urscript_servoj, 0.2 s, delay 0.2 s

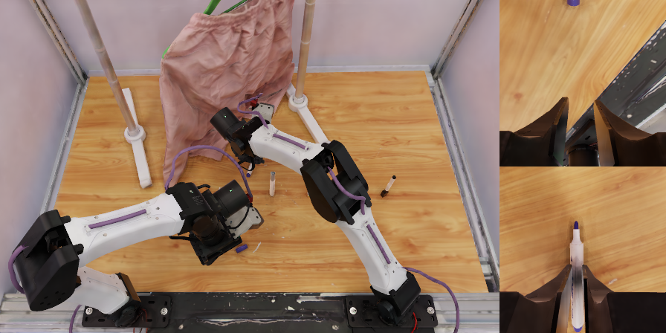R joints 43 138 111 -42 32 54, 426 6 18, 57 -18 -80, -29 -96 0, 12. L joints -56 81 54 -54 5 4, 115 112 81, 0 -16 -99, -88 -48 7, 28. Camera -171 -9 979, 50 3 -86, 0 -100 -3
servoj([0.7510, 2.4043, 1.9316, -0.7382, 0.5587, 0.9442]) # right
rq_move(221) # right
servoj([-0.9779, 1.4167, 0.9388, -0.9470, 0.0803, 0.0754]) # left
rq_move(174) # left

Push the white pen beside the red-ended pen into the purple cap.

servoj([0.7486, 2.3682, 1.9675, -0.8052, 0.5702, 0.9623]) # right
rq_move(255) # right
servoj([-0.9928, 1.5610, 1.0749, -0.9917, 0.0667, 0.0635]) # left
rq_move(172) # left
